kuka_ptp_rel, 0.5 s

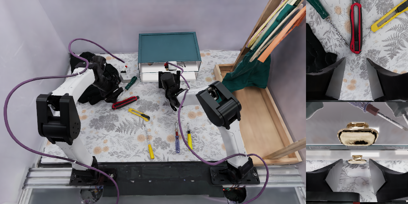R joints 36 129 74 31 33 14, 509 -44 48, 95 1 -33, 1 -100 0, 63. L joints -6 103 80 -53 21 57, 362 239 100, 18 -38 -91, -90 -43 0, 45. Camera -129 20 853, 52 2 -85, 0 -100 -3

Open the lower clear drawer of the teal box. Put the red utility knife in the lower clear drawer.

R: PTP_REL {A1 -0.02, A2 0.03, A3 0.05, A4 0.40, A5 -0.04, A6 -0.01}
R: GRIP(63.6)
L: PTP_REL {A1 -4.41, A2 7.46, A3 -3.83, A4 13.86, A5 -1.15, A6 -4.31}
L: GRIP(53.8)
